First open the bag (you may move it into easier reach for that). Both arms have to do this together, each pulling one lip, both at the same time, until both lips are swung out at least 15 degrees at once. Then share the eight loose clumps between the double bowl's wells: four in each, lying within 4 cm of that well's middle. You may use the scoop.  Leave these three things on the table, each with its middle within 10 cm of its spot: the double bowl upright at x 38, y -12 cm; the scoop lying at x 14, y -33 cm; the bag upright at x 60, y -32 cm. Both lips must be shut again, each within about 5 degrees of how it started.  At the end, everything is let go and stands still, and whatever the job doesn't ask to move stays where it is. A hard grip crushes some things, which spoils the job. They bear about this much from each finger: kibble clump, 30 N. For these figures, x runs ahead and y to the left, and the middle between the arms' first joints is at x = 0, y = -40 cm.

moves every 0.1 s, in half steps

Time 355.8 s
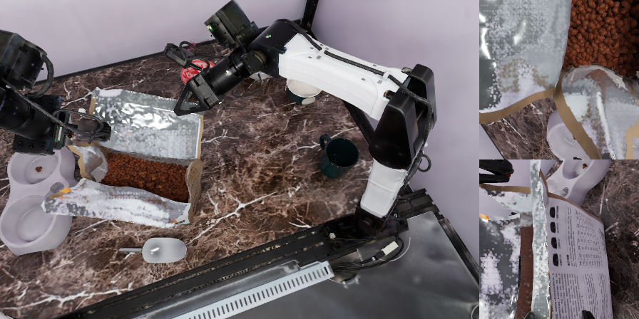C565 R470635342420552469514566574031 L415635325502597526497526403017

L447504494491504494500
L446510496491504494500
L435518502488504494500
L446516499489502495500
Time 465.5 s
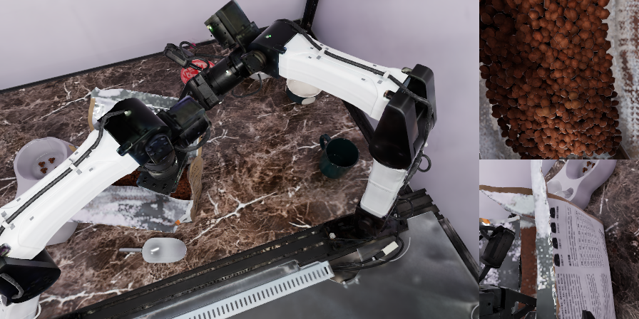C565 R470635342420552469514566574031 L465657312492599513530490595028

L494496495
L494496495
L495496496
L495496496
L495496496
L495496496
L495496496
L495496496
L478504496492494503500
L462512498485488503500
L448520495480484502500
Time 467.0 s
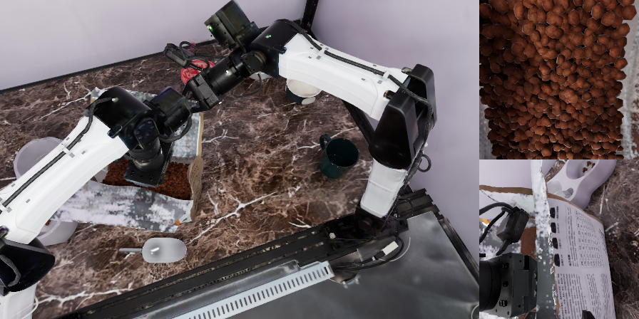C565 R470635342420552469514566574031 L456661315491599504520498598028

L494496475491498501500
L494494477492498503500
L494494477492500503500
L492494479492500503500
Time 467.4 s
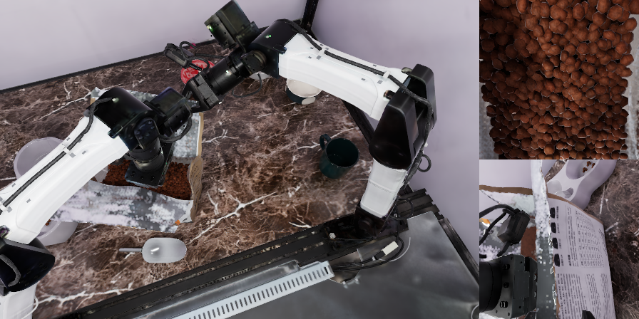C565 R470635342420552469514566574031 L457661314492600503520499598028

L492494479493500505500
L488512476491500504500
L484528477487500506500
L485538479487500506500
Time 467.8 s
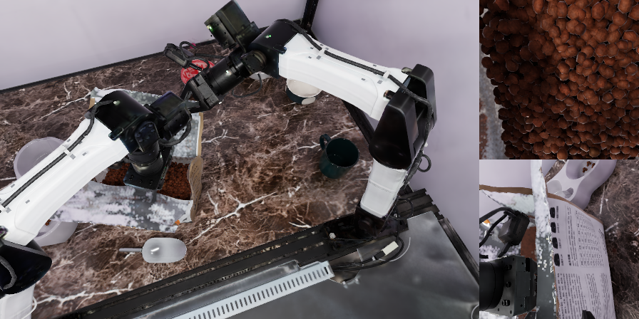C565 R470635342420552469514566574031 L456663311491600499521503598028

L493532493492500503500
L495524503
L505516504
L512514504
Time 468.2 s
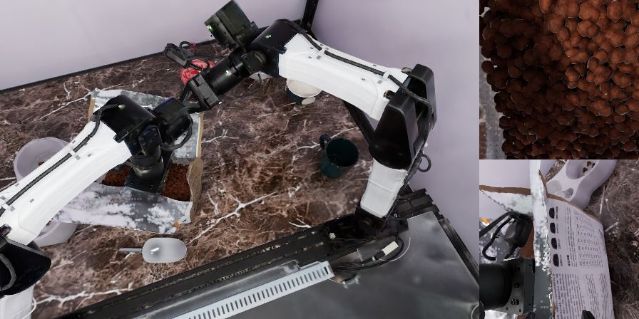C565 R470635342420552469514566574031 L455665310489599497520505598028

L517512503
L521514502
L528514502
L530514501
L525518504
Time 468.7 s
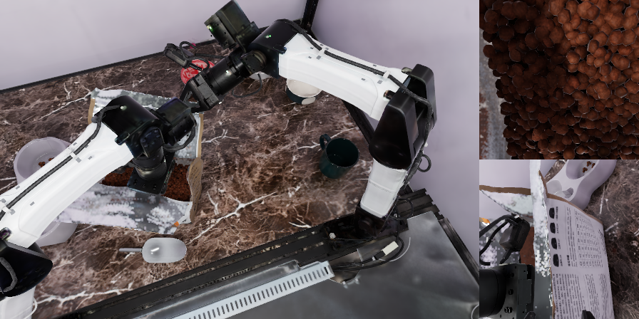C565 R470635342420552469514566574031 L458664310491600498521503598028

L516524506
L509530509
L509532509
L509530509498498504495
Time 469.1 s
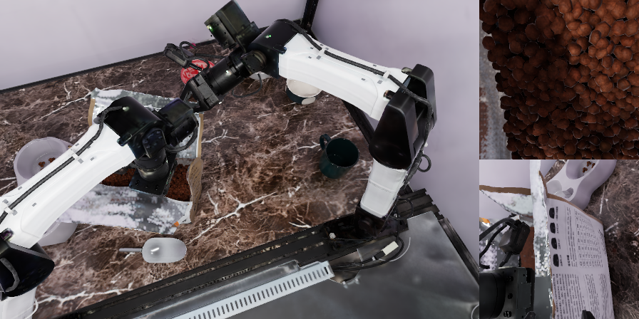C565 R470635342420552469514566574031 L458664309491600498521504598027

L509530509498498504495
L509530509498498504495
L509530509497500502495
L509530509497500502495
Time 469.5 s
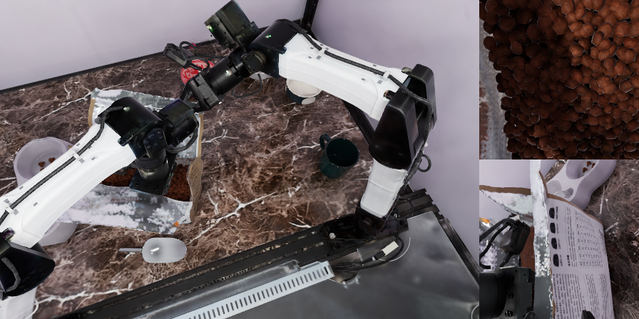C565 R470635342420552469514566574031 L458665309490599498520504598020

L509528509498500501495
L509522509498500501495
L507522507498500501495
L506520505498500501495
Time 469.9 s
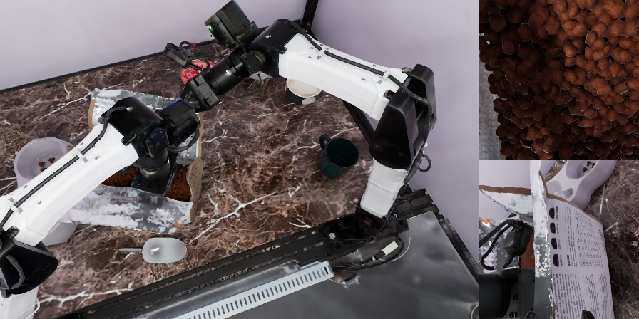C565 R470635342420552469514566574031 L458665310490599498520504598014

L505520504498500501495
L504520502498500501495
L504518502
L504518502
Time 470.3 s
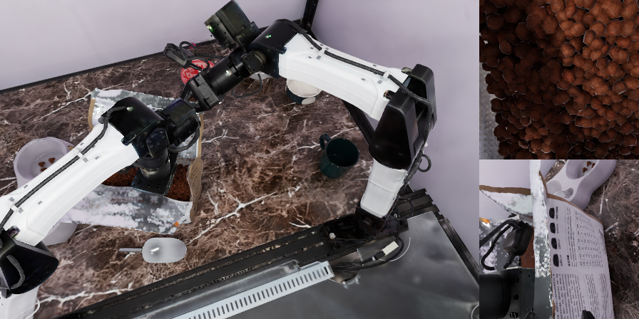C565 R470635342420552469514566574031 L459665310490599498520504598010

L504518502
L504518502
L504518502
L504518502
L504518502
L504518502
L504518502
L504518502
L504518502
L504518502
L504518502498500501505
L504518502498500501505
L504518502
L504516502
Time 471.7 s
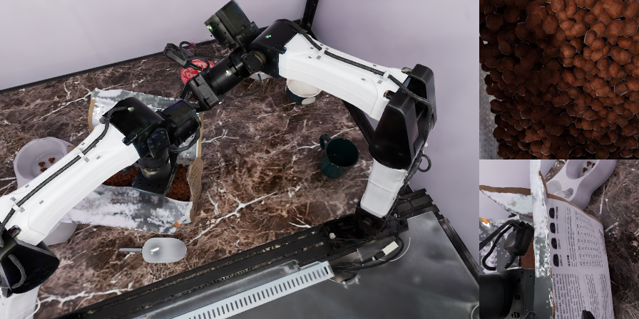C565 R470635342420552469514566574031 L459666310490599498520504598014

L504514502
L504514502
L506500501500504500500
L507486503503506498500
L515462504510512498500
L525438507519516496500
L529432506522518497500
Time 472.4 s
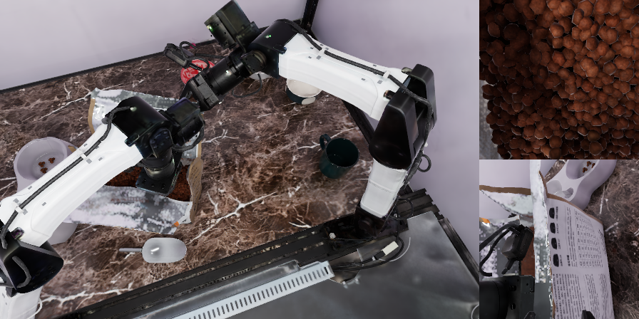C565 R470635342420552469514566574031 L463663311492600502523500597014

L520434503522516499500
L497454500513510505511
L482468498507506507511
L477474499506504508508
